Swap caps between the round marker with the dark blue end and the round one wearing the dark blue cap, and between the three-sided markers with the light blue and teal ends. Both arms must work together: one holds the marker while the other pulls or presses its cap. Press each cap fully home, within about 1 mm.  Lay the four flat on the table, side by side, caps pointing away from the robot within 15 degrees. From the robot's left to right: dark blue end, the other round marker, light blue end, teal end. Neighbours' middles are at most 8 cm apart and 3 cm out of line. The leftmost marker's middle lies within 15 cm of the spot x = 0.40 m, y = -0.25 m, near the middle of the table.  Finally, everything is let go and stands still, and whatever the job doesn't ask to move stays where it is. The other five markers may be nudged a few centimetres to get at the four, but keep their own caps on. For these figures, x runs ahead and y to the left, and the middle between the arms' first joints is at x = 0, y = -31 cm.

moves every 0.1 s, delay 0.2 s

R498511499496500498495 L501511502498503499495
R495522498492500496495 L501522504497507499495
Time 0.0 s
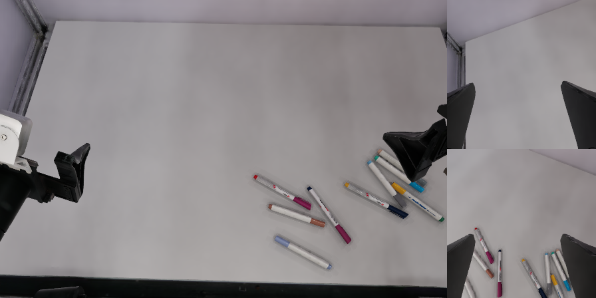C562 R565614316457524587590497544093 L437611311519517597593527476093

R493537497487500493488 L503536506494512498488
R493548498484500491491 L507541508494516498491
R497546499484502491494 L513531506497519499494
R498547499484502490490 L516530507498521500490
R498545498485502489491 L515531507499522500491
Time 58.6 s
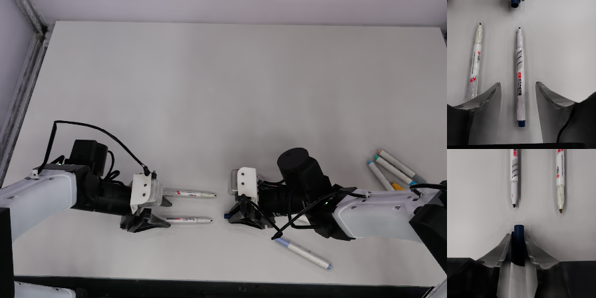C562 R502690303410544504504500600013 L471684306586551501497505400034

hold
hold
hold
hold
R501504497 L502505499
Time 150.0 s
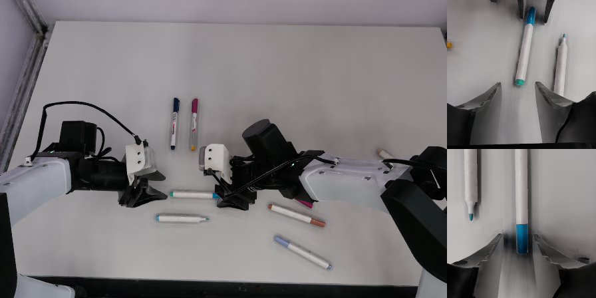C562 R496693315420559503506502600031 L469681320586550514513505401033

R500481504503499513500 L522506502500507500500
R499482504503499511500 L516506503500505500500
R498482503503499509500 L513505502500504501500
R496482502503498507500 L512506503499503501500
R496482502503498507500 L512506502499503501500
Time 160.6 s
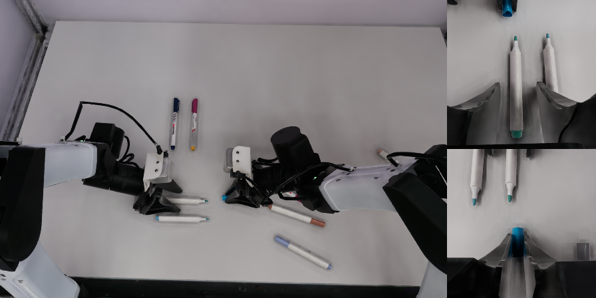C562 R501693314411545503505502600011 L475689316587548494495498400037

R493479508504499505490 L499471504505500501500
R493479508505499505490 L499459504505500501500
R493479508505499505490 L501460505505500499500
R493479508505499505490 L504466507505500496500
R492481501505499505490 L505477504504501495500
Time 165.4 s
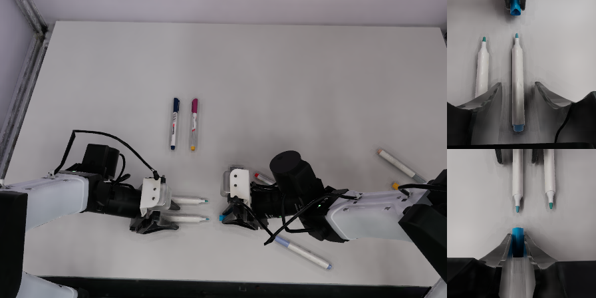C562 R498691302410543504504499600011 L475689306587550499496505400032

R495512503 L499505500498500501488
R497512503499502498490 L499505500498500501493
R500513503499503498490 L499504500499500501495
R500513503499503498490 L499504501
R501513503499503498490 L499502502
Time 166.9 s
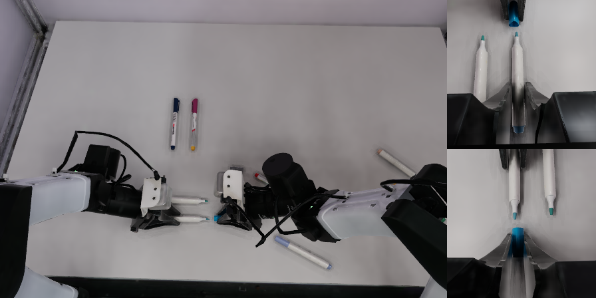C562 R496693303410544505506500600011 L475690306587549498495504400011

L499501501
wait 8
R499501498
R497501497
R496501498
R495501499
R496501501
R497501502
R498501502
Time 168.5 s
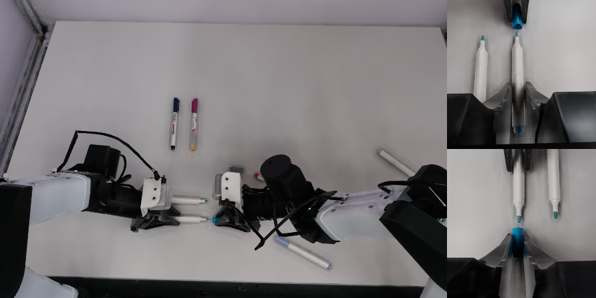C562 R495693302410544504504500600011 L475690306587549498495504400011

R499501502
R500501502
R500501502
R500501502
R500501502
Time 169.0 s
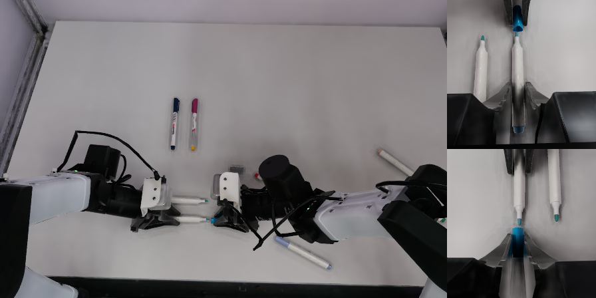C562 R494693302410543504505500600011 L475690306587549498495504400011

hold
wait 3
R500500500
R499500500
R494501500
R490501500
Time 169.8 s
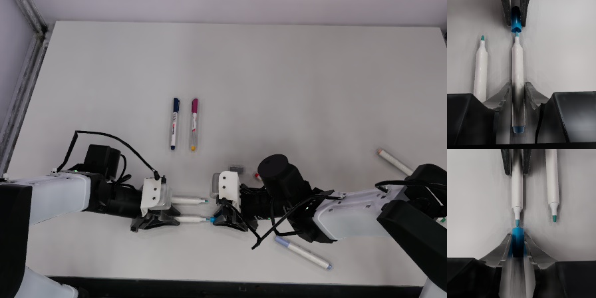C562 R494693302410544505505500600011 L475690306587549498495504400011

R486500500
R485501499
R485501499
R485501499500499500490
R485501498500498500490 L500501498
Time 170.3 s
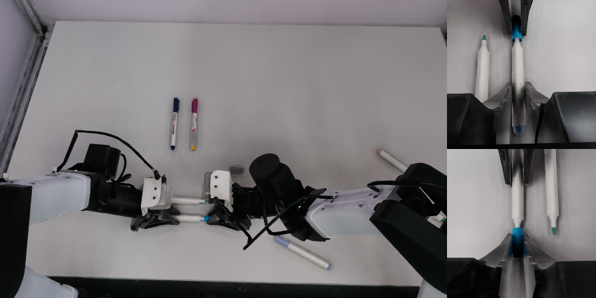C562 R490693303410544505505500600011 L475690306587550498495505400011

R483501497500496500490 L500501497
R482501496500496501490 L501501496
R484501495500496501490 L501501495
R483501494501495502490 L502501494
R482501494501495502490 L503501494
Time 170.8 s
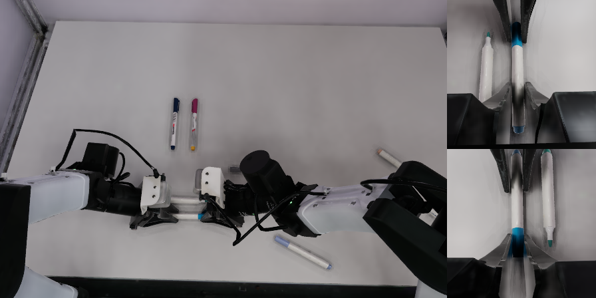C562 R487693304411546505506501600011 L474690307586550500496505400011

R500500500500500500490 L504501493
L504501493
R505500500 L504501493
R505500499 L504501493
R503500499500500500522 L502500496
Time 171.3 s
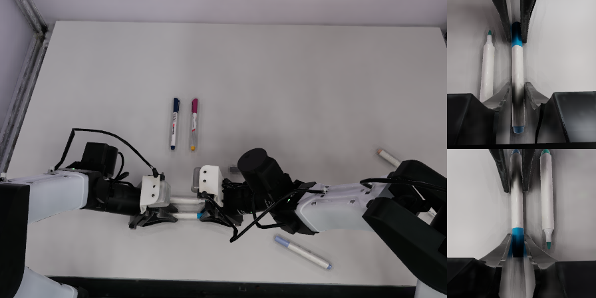C562 R487693304412547504506502600011 L473690308586551500497505400011

R502500498500500500522 L500500500
R511495498500500500519 L500485500
R520489500 L500470500
R529484499 L502455498
R528484499 L504454496499501496490
R531475499 L506463494499501494490
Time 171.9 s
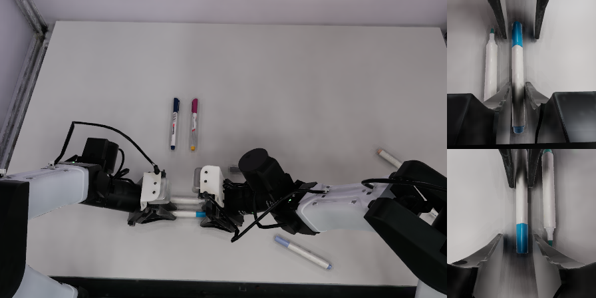C562 R488693304412547504506503600031 L473688309584554499495505400011

R530467497503497504500 L506478491497501493490
R529467495503496504500 L506487489496501493490
R519472495503495505500 L507486492497501493490
R508482494502495504500 L507486494498501493490
R504492491501495503500 L507486495499500493490
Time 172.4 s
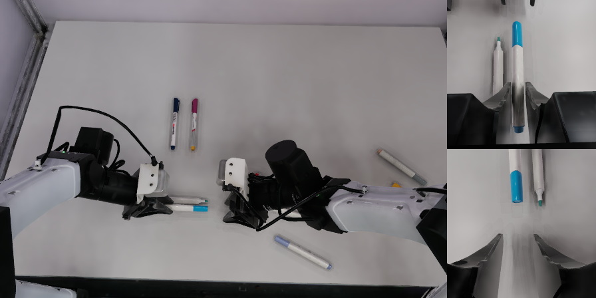C562 R500686305413549507510503599031 L472681309583555499495505400011

R503494492501495503500 L507486497500500493490
R501492494501495504500 L507486498500500493490
R501491494501496504500 L507489497499500493490
R509491502502497504500 L508493504498495494490
R517492510502499504500 L508496512498490496490
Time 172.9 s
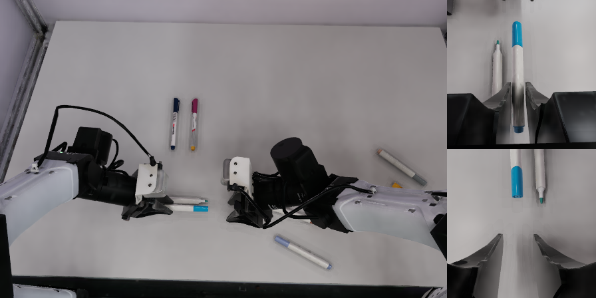C562 R501685304413549505507503600031 L472679309584554499495506400011

R527493520503500504500 L510499522500483498490
R533495524502500503500 L511501529500479499490
R526498516 L509502527501481500490
R527498514501498501500 L507502534501479502490
R527496515501498502500 L505503537502476503490
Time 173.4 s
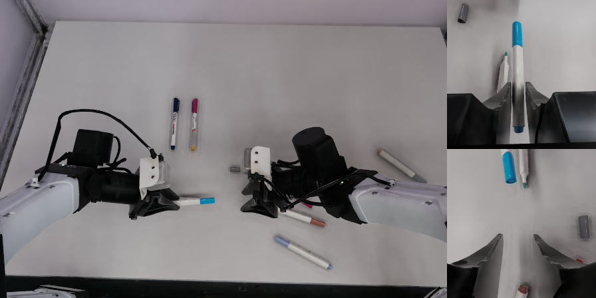C562 R512684311412546508510502599031 L476677312587549509510502400011

R527495516501498502500 L505504535502477503490
R531493522502499502500 L505503538503474503490
R530492524503498503500 L505501543504471503490
R522492518502497503500 L503501538504475503490
R520495516501497502500 L503503541504472503490
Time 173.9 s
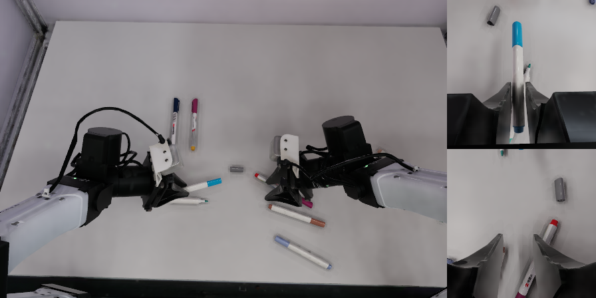C562 R522685317412546509511502599031 L480678319583550524528500404011

R517500511499497502500 L502505544503469503490
R512502507498497501500 L504506548502466503490
R507504504498498501500 L504503551503464502490
R501503500497498501500 L502498556505462502490
R497502499498497501500 L503491561508461501490
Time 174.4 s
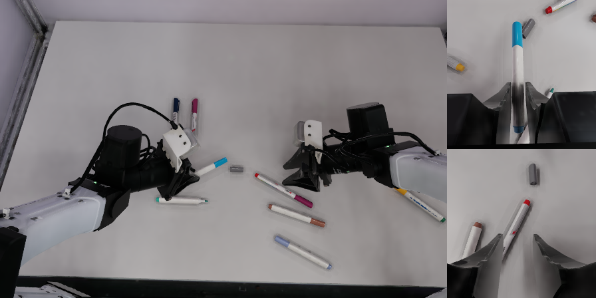C562 R531682323411544511512498599031 L484680328572554543551500414011

R497502500498498501500 L504486563509460500490
R497502501 L503486562509460500490
R498502501 L502487560508460500490
L500488558508459500490
L499490554508460500490
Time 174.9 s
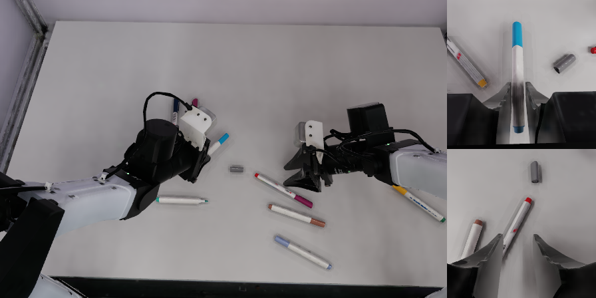C562 R531683323410543510510499599031 L488682341551558564577503436011

L498494549507460500490
L494503540506461501490
L491509532505461501490
L487514521505465501490
L485515515505468501490
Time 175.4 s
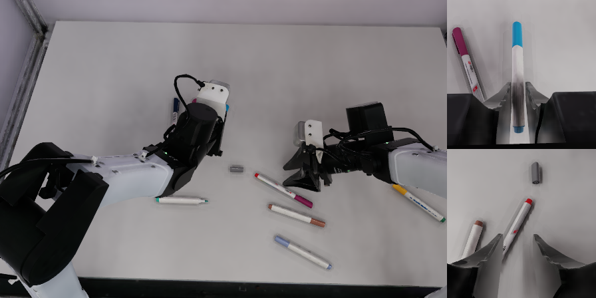C562 R531683323410543509509500600031 L493682356524556579594505467011

L485507512506475501490
L487499512507481501490
L490493512508486501490
L492491511508489500490
L494492510507491501490
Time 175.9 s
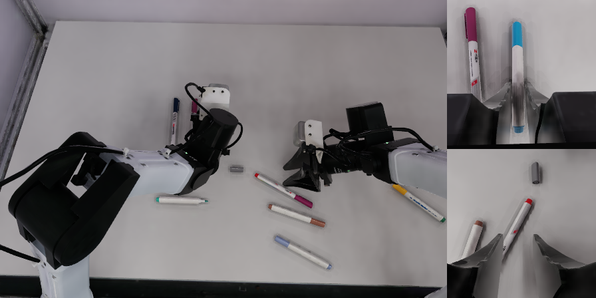C562 R531683323410543509509500600031 L491688357505558581599507489011

L495493510507492501490
L496498509507493501490
L496505508506494500490
L496508505504495500490
L495508504503496500490
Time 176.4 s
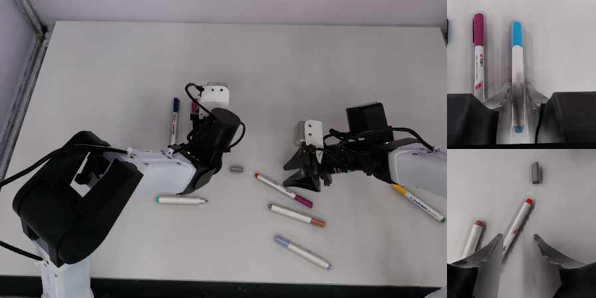C562 R531683323410543509509500600031 L491687359501555583600508494011

L495504502503497500490
L495503501502498501490
L494503500501498502519
L494502499501498502519
L494503499501498502518
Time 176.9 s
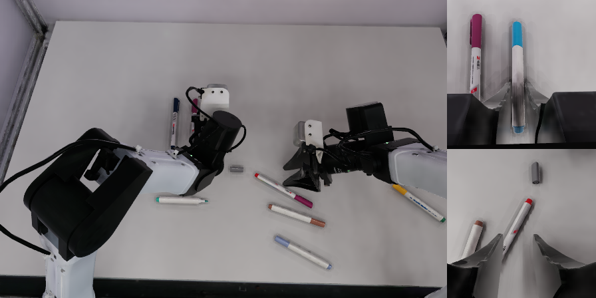C562 R531683323410543509509500600031 L491689360500553585600506496012

L494503499
L494503499
L495504498
L495504497
L496504497
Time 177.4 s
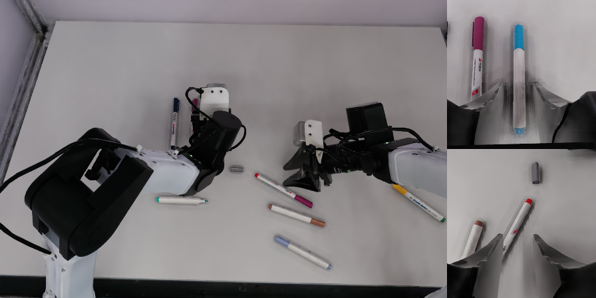C562 R531683323410543509509500600031 L491689361499552586600507498030

L498503498
L499495499
L500487500
L500481500500505500500
L501475500500510500500
L500469497500517500500
L502464494500523499500
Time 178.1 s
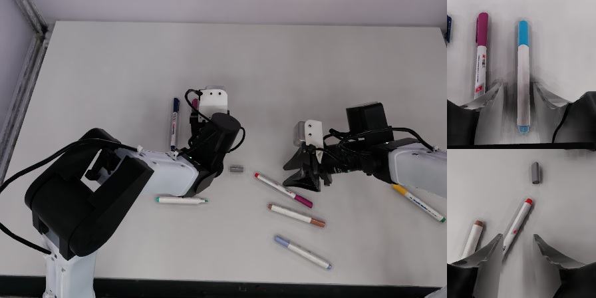C562 R531683323410543509509500600031 L490689360499553585600509496030

L498468488501527498500
L498475482501530498500
L498483475501533498500
L500484473502534497500
L502481473504535496500
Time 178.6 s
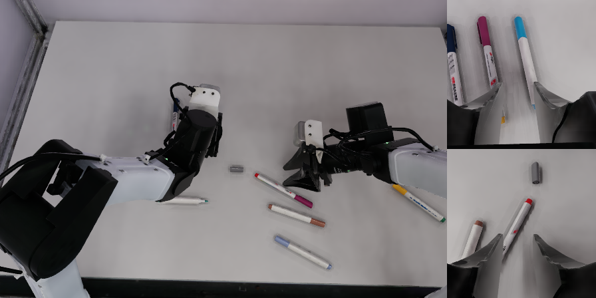C562 R531683323410543509509500600031 L486685355516555582596509475030

L504478473505536495500
L505478473506537494500
L504479472505537494500
L503481469505537495500
L503482467505538495500
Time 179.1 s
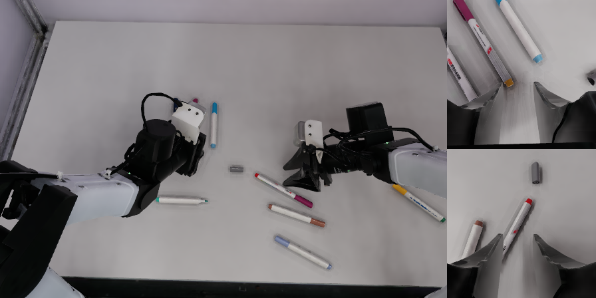C562 R531683323410543509509500600031 L481685345543557570583507444030

R493501502 L503485463504538495500
R486502504 L501488460502539496500
R475504509 L500491457501539496500
R467505512 L499491454500539496500
R462505517 L499491453500539495500
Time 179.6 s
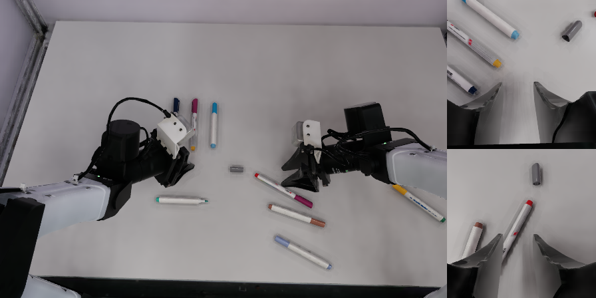C562 R529684323410543508509501600031 L478683337566554552558506419030

R464504519502503499500 L500489456500537495500
R473501518502504499500 L503485466501530494500
R477500518502504500500 L504483471501527493500
R481500516502505500500 L503486473500524492500
R482501515502504500500 L502487476499522492500
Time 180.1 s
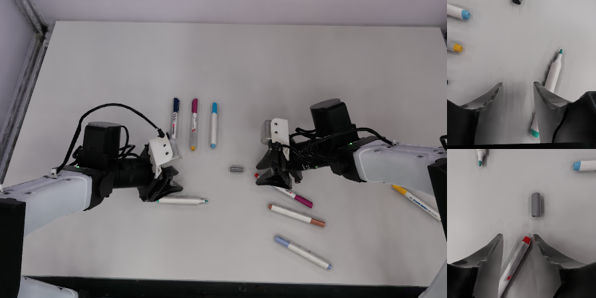C562 R516687326410543505506502600031 L474685325579556525527505404030

R483501512502503499500 L502490478498519492500
R487499511502503500500 L504490479497515492500
R489498511503503500500 L505490482497512492500
R490498510503503500500 L505490486497511492500
R490499509502503499500 L505491490497510491500
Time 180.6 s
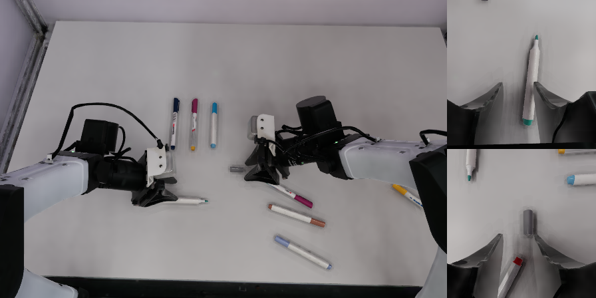C562 R511688328410543506507502600031 L473685320582556509507507400030

R489499509502503500500 L504492491497510491500
R489499510502503500500 L504492490497509491500
R492499509502503500500 L505489491497507491500
R494498508503502500500 L506486493497505491500
R496497507503502500500 L507483495497503490500
